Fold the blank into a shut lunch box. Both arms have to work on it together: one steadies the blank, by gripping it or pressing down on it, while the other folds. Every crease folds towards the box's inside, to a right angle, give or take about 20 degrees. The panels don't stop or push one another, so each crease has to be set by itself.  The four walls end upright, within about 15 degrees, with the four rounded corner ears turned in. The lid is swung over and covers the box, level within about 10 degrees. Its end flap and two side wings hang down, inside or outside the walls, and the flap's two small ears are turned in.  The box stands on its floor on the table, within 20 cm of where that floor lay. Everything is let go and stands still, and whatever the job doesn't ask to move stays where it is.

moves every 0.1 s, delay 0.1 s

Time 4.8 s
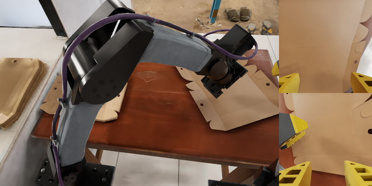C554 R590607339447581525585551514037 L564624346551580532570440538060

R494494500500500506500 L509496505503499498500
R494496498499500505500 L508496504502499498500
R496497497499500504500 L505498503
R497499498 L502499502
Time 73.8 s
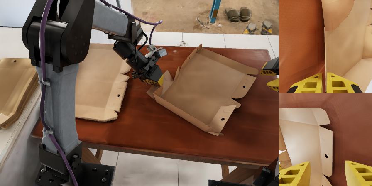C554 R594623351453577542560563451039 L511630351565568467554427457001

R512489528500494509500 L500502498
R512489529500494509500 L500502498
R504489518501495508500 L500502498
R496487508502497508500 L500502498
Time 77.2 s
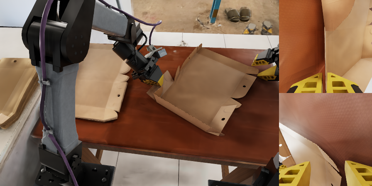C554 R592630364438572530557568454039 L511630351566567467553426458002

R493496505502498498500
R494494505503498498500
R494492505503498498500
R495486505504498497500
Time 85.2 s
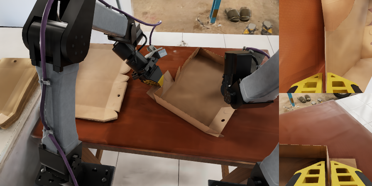C554 R584630359556548568579494439003 L511630351567566466552426458001

R499495504504501503498
R499495504503500502498
R499495504503500502498
R499495504
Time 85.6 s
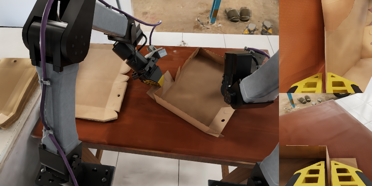C554 R584630359556548568578497438003 L511630351567566466552426458001

R499495504
R498486503499499503540
R497478501495499505540
R497464497485497505540
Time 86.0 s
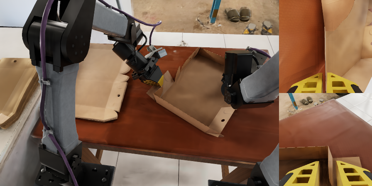C554 R582627361552548571576511436042 L511630351567566466552426458001

R499459492474495503519
R499476472470491505511
R497501449467487507500
R494522432466484509500
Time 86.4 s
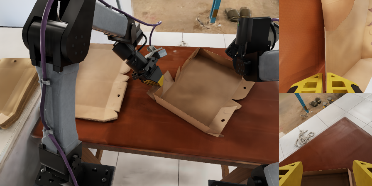C554 R581608363542555572573527437059 L511630351567566466552426458001

R491526431469482510500
R487525433472480511500
R484523435475479511500
R481522438477478512500
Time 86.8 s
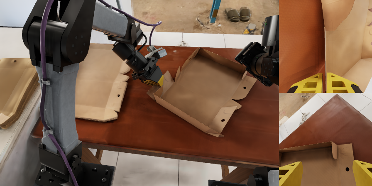C554 R580608348523569568570537439059 L511630351567566466552426458001

R478522440478477513500
R476523442480476513500
R473524442481475514500
R469525443483474514500
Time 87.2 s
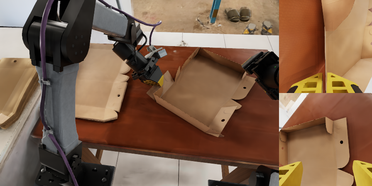C554 R576609337501576565563550440059 L511630351567566466552426458001

R466525445485473515500
R464525447487472515500
R462524449489472516500
R461522450491472516500
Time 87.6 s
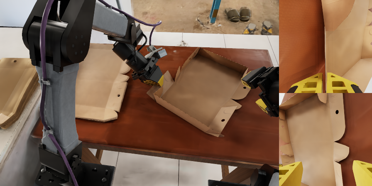C554 R570614326478578559554560441059 L511630351567566466552426458001

R460520452493473516500
R466516460495475511500
R468518470497477505500
R471519478498479500500
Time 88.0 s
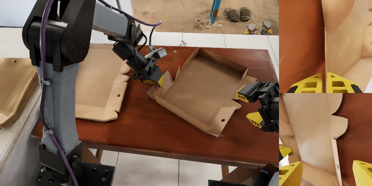C554 R563617319460574554547567443059 L511630351567566466552426458001

R474521482499481497500
R479517487501483495500
R484512492502485494500
R487509494502486493500
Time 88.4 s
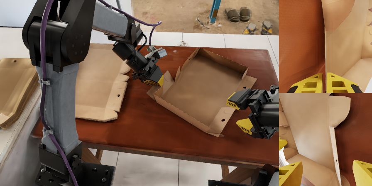C554 R558622318455574550547568443059 L511630351567566466552426458001

R488508495502486493500
R489509494501487492500
R489511492500487492500
R491511491500487491500
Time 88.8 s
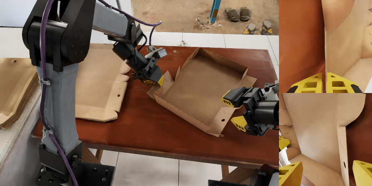C554 R555621320454572552547569445059 L511630351567566466552426458001

R494511489500487491500
R497511488500487490500
R498511487500487490500
R498512486499487490500
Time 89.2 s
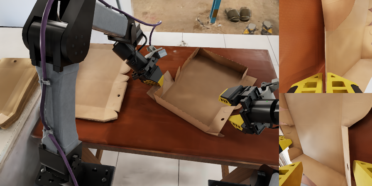C554 R554621321453571552546570445059 L511630351567566466552426458001

R498512486499487490500
R498512486499487490500
R498512486499487490500
R498510486500487491500
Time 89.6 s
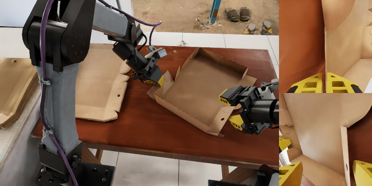C554 R554622321454573551547569445059 L511630351567566466552426458001

R498508488501487492500
R498505491502488493500
R498503494503490494500
R499501497503492495500
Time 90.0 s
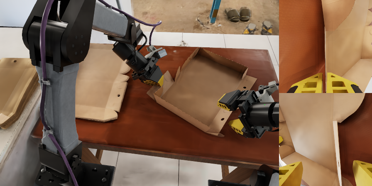C554 R554624318454576547552565445059 L511630351567566466552426458001

R499500499504493496500
R500499500504494497500
R500498501503496498500
R500498501502498499500
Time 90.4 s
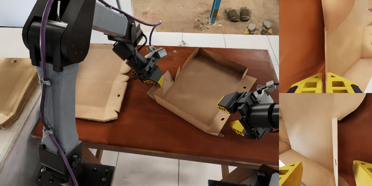C554 R553625317454576546557565450059 L511630351567566466552426458001

R500498502
R500498502
R500498502
R500498502
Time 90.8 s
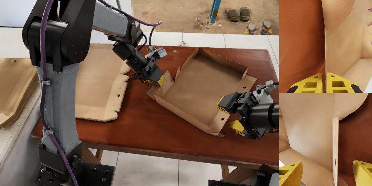C554 R553625317454576546558565450059 L511630351567566466552426458001

R500498502
R494497507
R489496512
R489492514
R495488516502504499500
R498485518502505499500
